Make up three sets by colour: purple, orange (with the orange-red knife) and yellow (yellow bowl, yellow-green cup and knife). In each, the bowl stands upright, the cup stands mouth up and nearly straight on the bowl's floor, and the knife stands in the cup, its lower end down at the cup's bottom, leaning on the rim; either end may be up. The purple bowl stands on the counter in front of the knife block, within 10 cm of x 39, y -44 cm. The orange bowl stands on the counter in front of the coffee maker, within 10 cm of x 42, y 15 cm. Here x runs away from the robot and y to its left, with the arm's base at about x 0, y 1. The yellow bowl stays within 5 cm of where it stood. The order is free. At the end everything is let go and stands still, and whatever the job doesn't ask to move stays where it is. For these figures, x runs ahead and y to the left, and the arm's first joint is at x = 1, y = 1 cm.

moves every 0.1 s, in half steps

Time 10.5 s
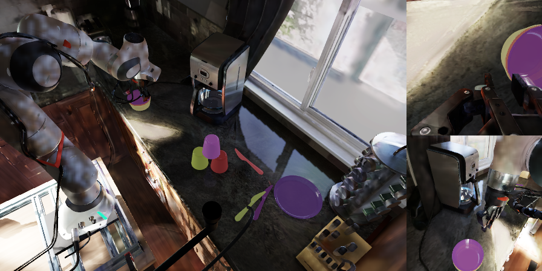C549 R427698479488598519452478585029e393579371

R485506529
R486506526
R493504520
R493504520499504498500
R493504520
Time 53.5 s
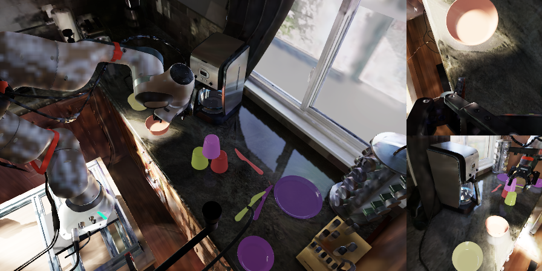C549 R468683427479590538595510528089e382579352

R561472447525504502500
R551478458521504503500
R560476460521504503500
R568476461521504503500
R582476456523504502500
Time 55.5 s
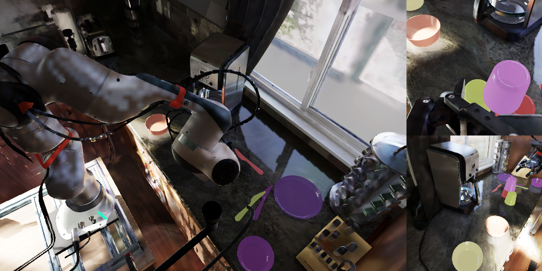C549 R505680397488560579599501514089e408580356

R531512484504500501500
R531514484504502501500
R529512484
R528512482504500499500
R527512483504500499500
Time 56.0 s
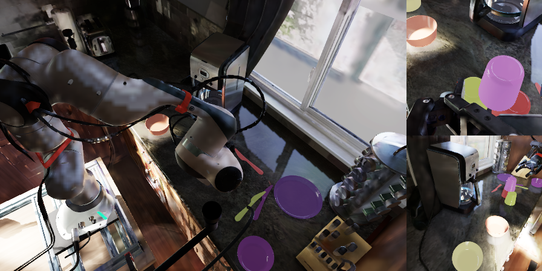C549 R507681396489558581599500513089e411581356

R525510485
R522510490
R518508491
R519508493
R517508494
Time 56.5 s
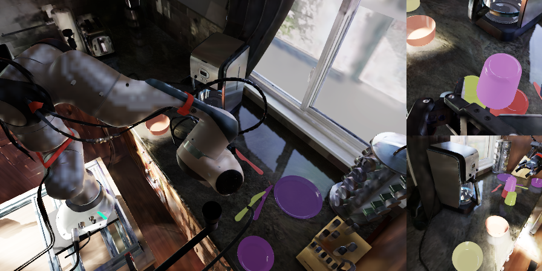C549 R508681395489557581599500513089e413581357

R517508494
R515508494
R511506495
R506504498
hold
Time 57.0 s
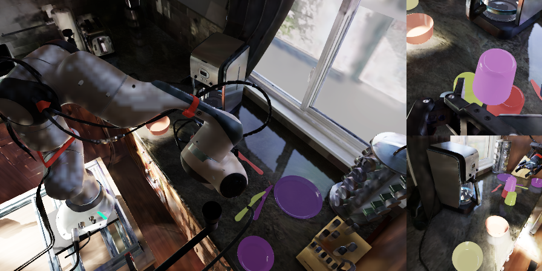C549 R510682394489557581599500513089e416582358

hold
R499496502
R498496501
R498496501
R498498501
R496498501
R496498501
R496498501
R496498501
R497520519
R497542538
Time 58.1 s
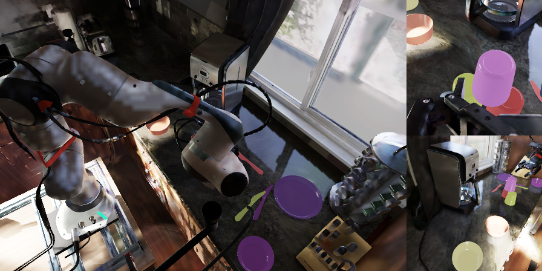C549 R510682395489557582599500514089e416582358

R495562551
R496580555
R496578549
R498570542
R500556531
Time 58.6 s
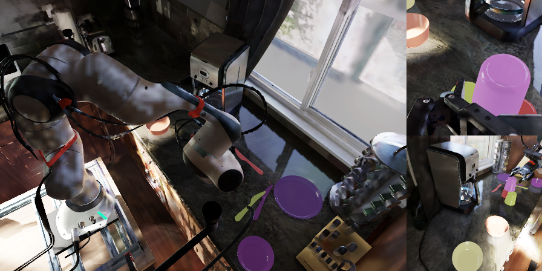C549 R508692405488555582599501514089e420583361

R502546524
R502538516
R502532514
R502528508
R502524506
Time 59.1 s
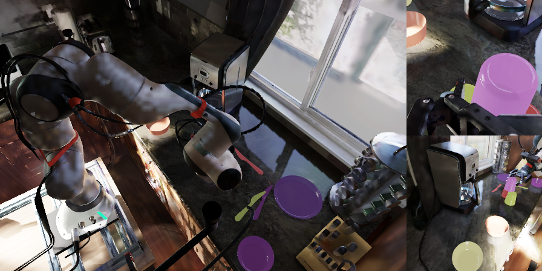C549 R508695407488555582599501514089e422584363

R501522504496502499460
R502520501496502499460
R502520501496502499460
R502520501495500497460
R501516502498500499460
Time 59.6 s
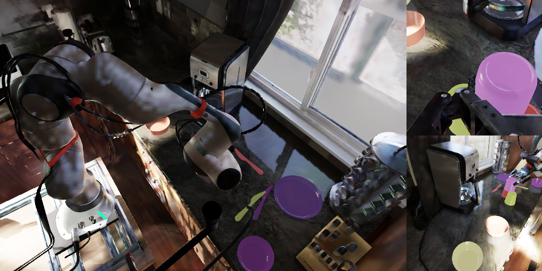C549 R509696408488556582599501513065e422584363

R500516500498500499460
R499516498498500499460
R499516496498500499460
R499516496
R499516496
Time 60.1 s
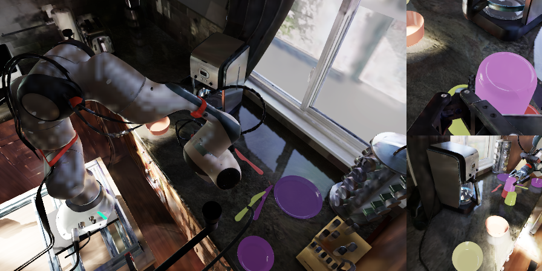C549 R509696408489555582599500513065e422584363

R499516496
R499516496
R499490496
R499466496
R499466496
R497468497
R493470496
R492472494
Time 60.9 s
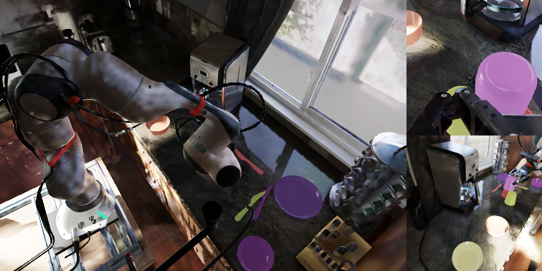C549 R509694408490556582599499513065e421584363

R492476494
R493482496
R493490498
R492498500
R494502502
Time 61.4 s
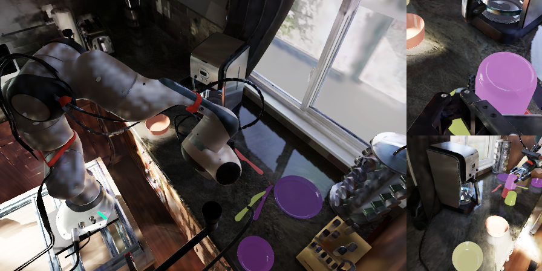C549 R509691408490557581599500513065e418583361

R496504501
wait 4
R504502499
R504502499
R504502499
R504502499
R504502499
R520488489485500498490
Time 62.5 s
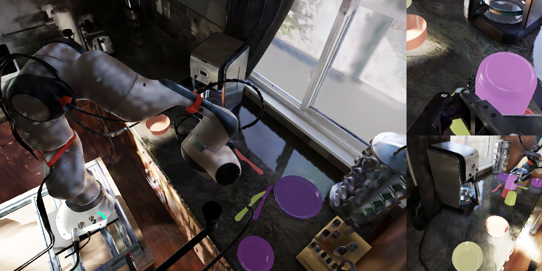C549 R508692408489557581599500513065e418583361

R538476478472502497490
R556466471459504494490
R565458471450506492490
R566464475446506489490
R563470479446506489490
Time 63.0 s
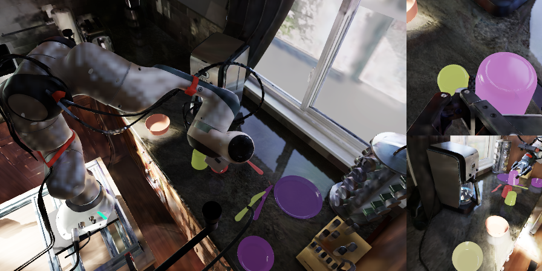C549 R517688400490577563599502513065e416582362

R561484480446506489490
R559496480446506489490
R558508479446506489490
R559518480448506491490
R559530482448504491490
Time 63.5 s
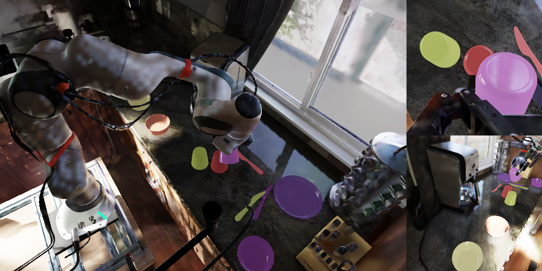C549 R525687394495594533600502509065e417582364

R560538484446504491490
R560548486446504491490
R559554489446504491490
R560560491446502491490
R558562491448502491490
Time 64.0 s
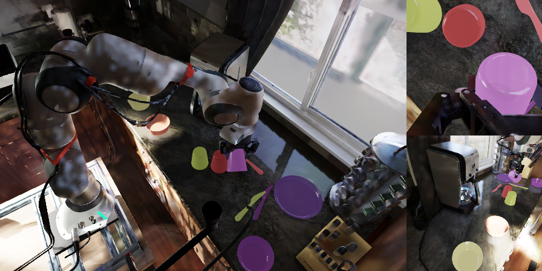C549 R533697387498600497600502506065e424586371

R558564493449502493490
R558566493449502493490
R558566491447502493490
R554566492447500493490
R550562493447500495490
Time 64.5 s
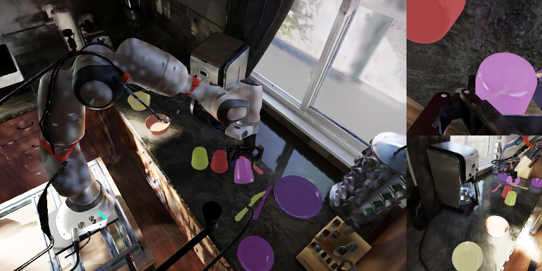C549 R540709383500593463600501503065e435594382

R545556497451500496490
R537542501462500497490
R532534504468500498490
R528526505472498497490
R525522508477498498490
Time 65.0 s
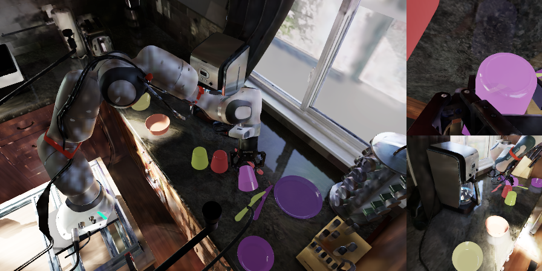C549 R545718380500582443600501501065e443605392

R518514512483498498490
R514514515487498499490
R510512516491496498490
R508514514492496500490
R506514515494496500490
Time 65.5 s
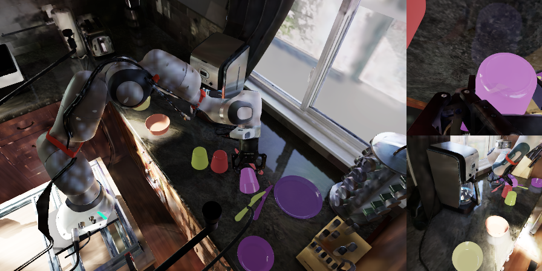C549 R546721379500578437600500500065e445609395

R505516517
R505512517
R505506517
R505502517
R505500517
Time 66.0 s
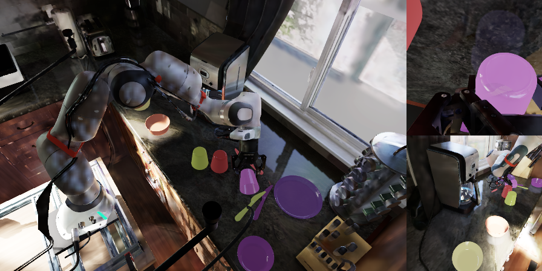C549 R546723380500577436600500501065e446611396

R504500515
R503500510
R501502504
hold
hold
hold
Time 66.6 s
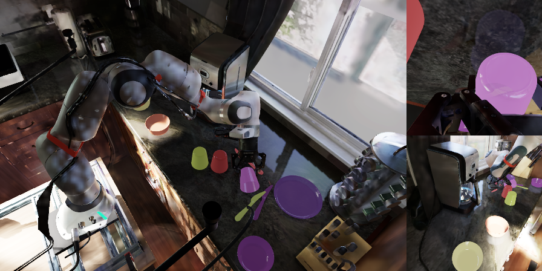C549 R547723381501577436600500502065e445611397

hold
hold
hold
R501500502502500499524
R501500502502500499524
R501500502502500499524
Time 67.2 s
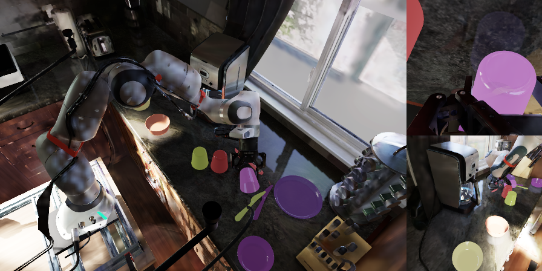C549 R547723381501577436600500502076e445611397

R501500502502500499517
R500500500502500499508
hold
hold
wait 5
R496500499515500502500
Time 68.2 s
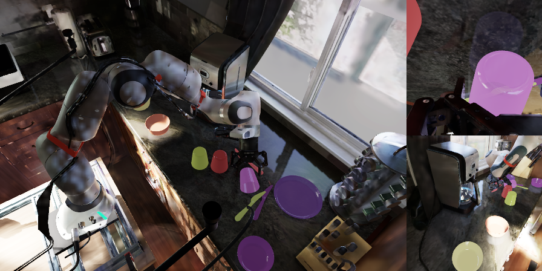C549 R547723381502577436600499502089e446611396

R495502497530500503500
R491502496544500503500
R486498495553500505500
R481494497557500506500
R478494502559498505500
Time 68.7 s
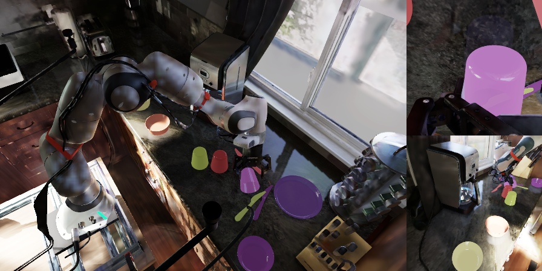C549 R550723379502591458600499501089e446605387

R474496505559498505500
R475498507559498505500
R475500507557498504500
R477500508557498504500
R479500507557498504500
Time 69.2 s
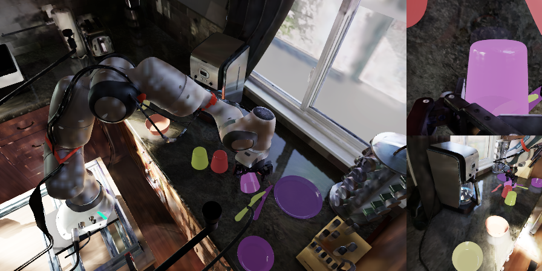C549 R549723378500600493600500501089e444599375

R481500507556498502500
R483498506556498502500
R485498506556498502500
R486498508556498502500
R484498508557496504500
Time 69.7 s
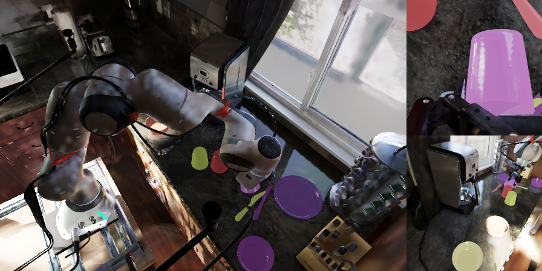C549 R548722377501596528600499501089e445598364

R482498511553496505500
R487500514549496504500
R492504517534498504500
R497506519521498503500
R500506523513498503500
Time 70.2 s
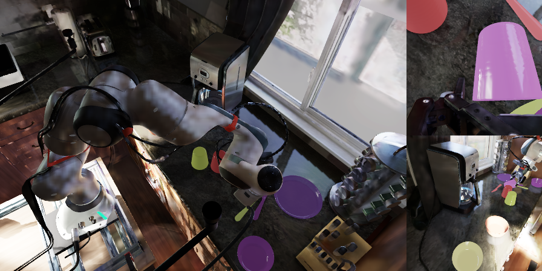C549 R546721375501588547600499501089e446599358

R501506527509496504500
R500506523509498504500
R501506518507498504500
R503506510507498504500
R503506505
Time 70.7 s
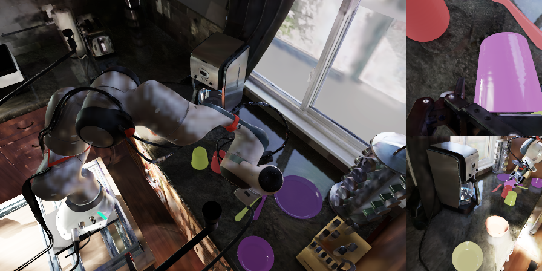C549 R546722378499587550600500502089e446599358

R504504501
hold
hold
hold
R498496501
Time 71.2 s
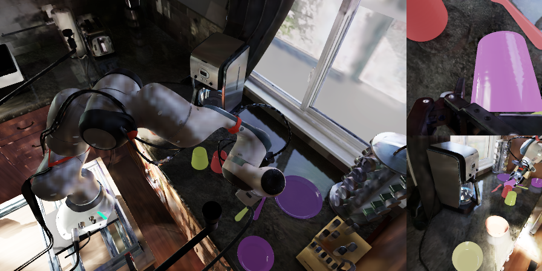C549 R547722378498586551600501502089e448600357

hold
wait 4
R496498501498500501460
R496498501498500501460
R496498501498500501460
R496498499498502501460
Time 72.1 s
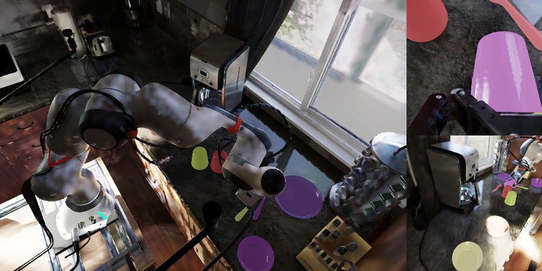C549 R547722378498586551600501503072e448600357

R496500499498502501460
R496500499498502501460
R496500499498502501460
hold
hold
hold
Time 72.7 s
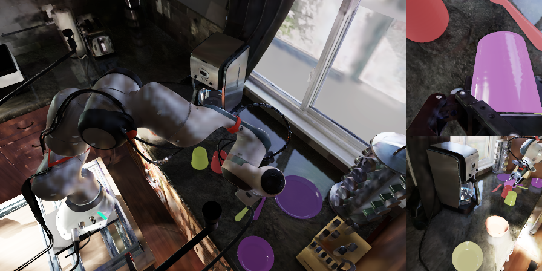C549 R546722378498586551600501502072e447600357

hold
R502470499
R502442499
R502446499
R498460499
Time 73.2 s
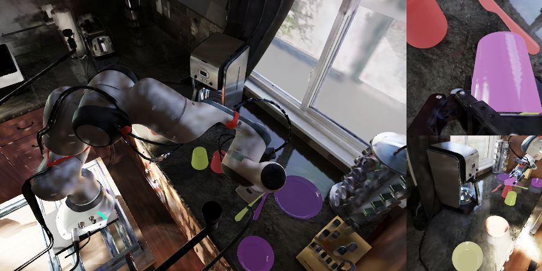C549 R547716378500586551600499501072e445598357

R493482498
R491500496
R491506496
R493506496
R497504497
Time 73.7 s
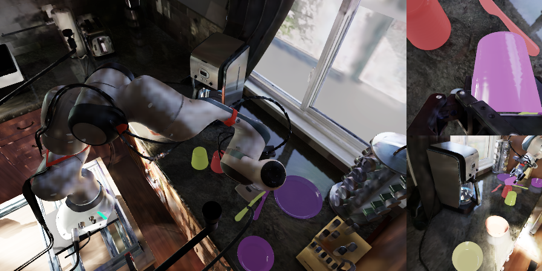C549 R546714378499586550600500501072e444597357

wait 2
R504500501
R504500501
R506500500
R506500500
R506500500
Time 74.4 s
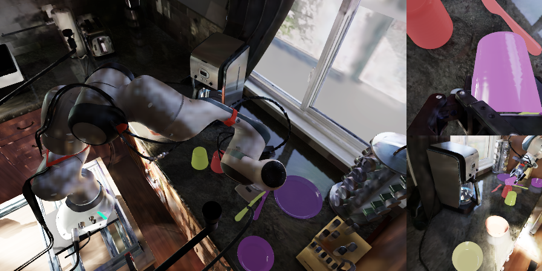C549 R546714378499587550600501502072e444597358

R504500499
R504502499
R502504499
R502504499
hold
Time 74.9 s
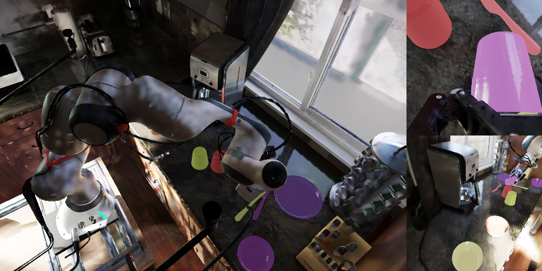C549 R546715378498587550600501502072e444597358

hold
hold
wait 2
R499488471487500499490
R499476442475500498490
R498474447477502498490
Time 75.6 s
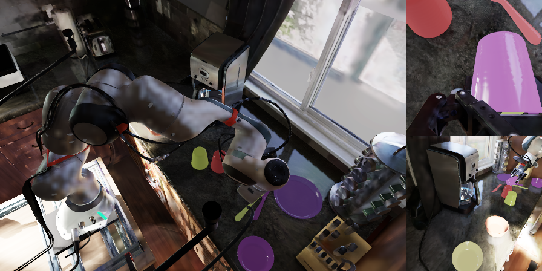C549 R547714373498590544600502502072e444597358

R498464438472504497490
R494460431468504496490
R495462433468504496490
R496460429466504495490
R494462423462504496490
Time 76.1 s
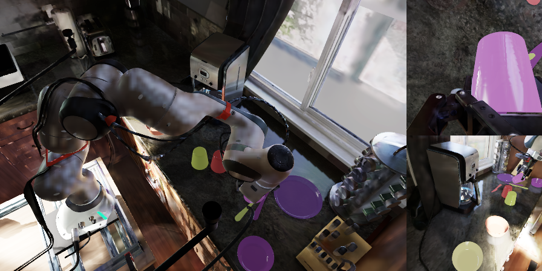C549 R547708359498597524600502501072e440594359

R495468433466504495490
R494466431466504495490
R493466427462504496490
R493470440468502496490
R494468437466502496490
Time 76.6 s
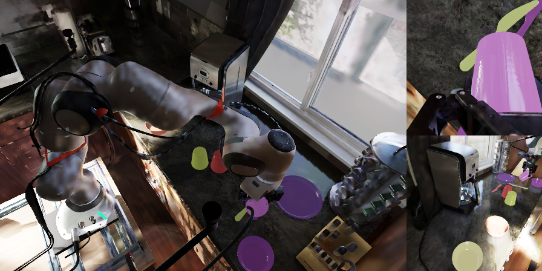C549 R546703344498600500600502498072e437592360

R493466432462502496490
R494472446470502495490
R494472444466502496490
R492470436462500497490
R489470426454500499490
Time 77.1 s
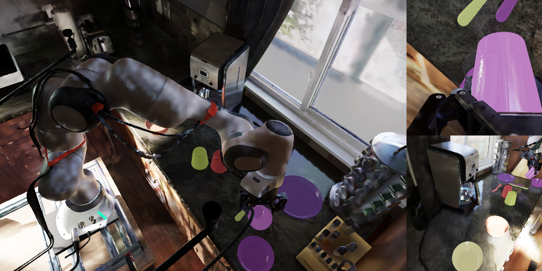C549 R546698329498596473600501495072e436591361

R489470424452502500490
R486476429453502502490
R487484433453502502490
R487498443455502503490
R489508449458500505490
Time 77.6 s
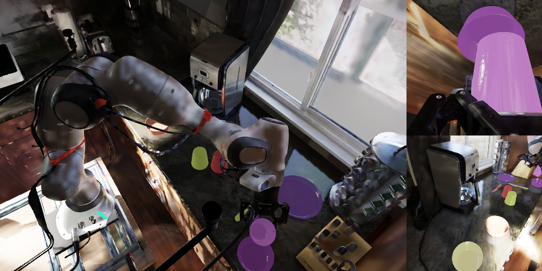C549 R545692314496582443600499492072e437592364

R490520461462500506490
R490526470466500505490
R492528477470500504490
R493528481474500505490
R493526487479498506490
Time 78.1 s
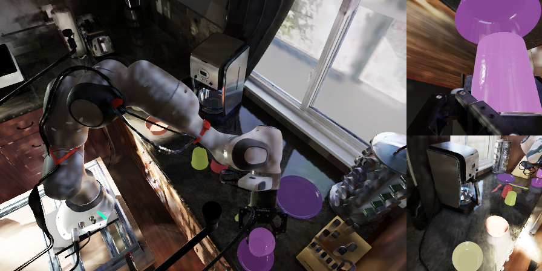C549 R544695307494567426600498490072e442596367

R494524491481498505490
R498522499486498504490
R499524502491498504490
R499534504495498503490
R499546504
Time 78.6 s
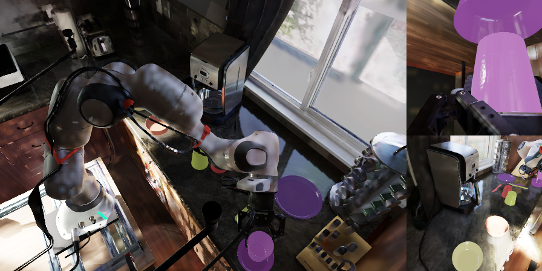C549 R543699305493560421599498489072e445599370

R500558506
R502564506501496504490
R504558507503494503490
R506552509505494503490
R508546508505494503490
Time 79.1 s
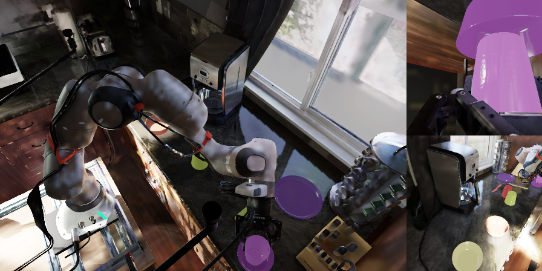C549 R542707305491559419599499488072e449602371

R508542508506494500490
R506536509506494500490
R504534507506494500490e508510508
R504534507507494502490
R502532508507494502490
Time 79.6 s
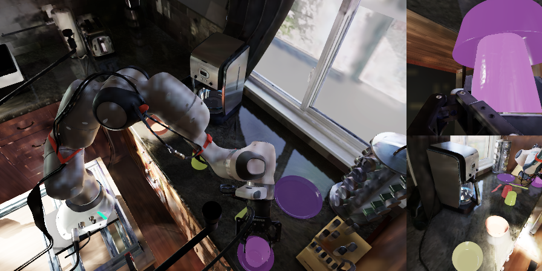C549 R543710304492558419599499489072e450604372

R501536512507496502490
R501536512507496502490
R501530512509496502490
R501526512509496502490
R501522512509496502490
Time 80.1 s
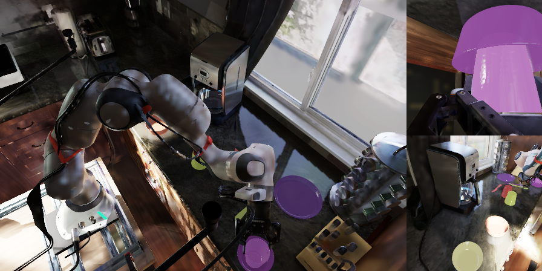C549 R543713304492558419599499490072e451606373

R501520512509498502490
R501520512509498502490
R499520513509498502490
R499518511507498502490
R496514507505498503490
R495508505
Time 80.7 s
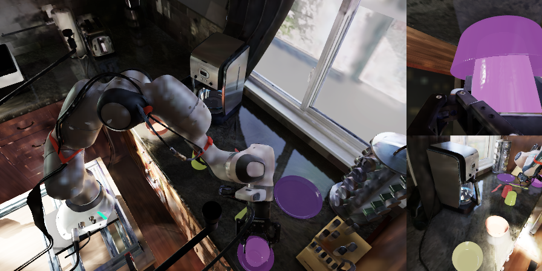C549 R544715306493560420600499490072e452606373

R495504503
R496500501
R496498501
R496498501
R496498501
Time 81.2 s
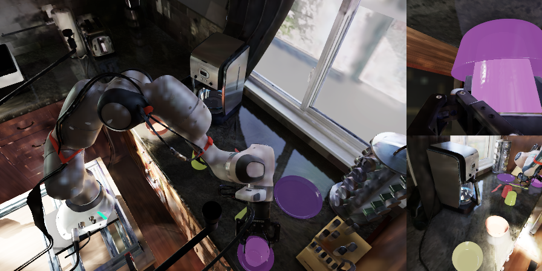C549 R543715306493560420600500491072e452606373

R496498501
R496498501
R496498501
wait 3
R498496501502500499517
R499496502502500499517
R499496502502500499517
R500498500500500500510
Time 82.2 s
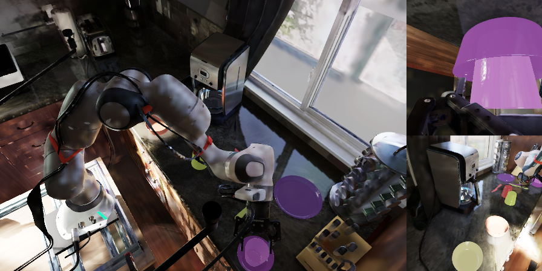C549 R543715306493560421600500491088e451606373

hold
hold
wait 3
R504476522
R505450542
R505422567502500499500
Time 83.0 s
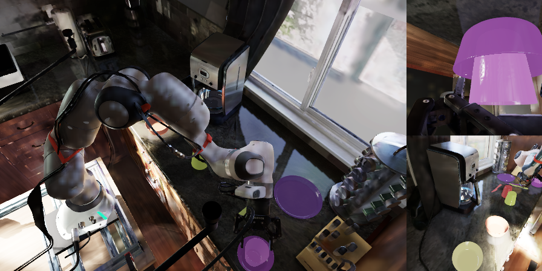C549 R544712309494561421600500492089e450604373

R505400581
R499418566516496500500
R496446547529492499500
R488474524539490500500
R483492513548486500500
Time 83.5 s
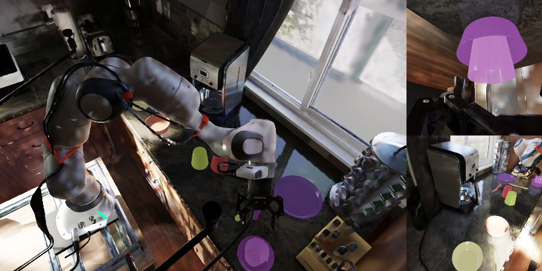C549 R545701321498571430600500497089e441596372

R482500511552484501500
R483500513554484500500
R484500517554484500500
R485500521554482500500
R484500525552482503500
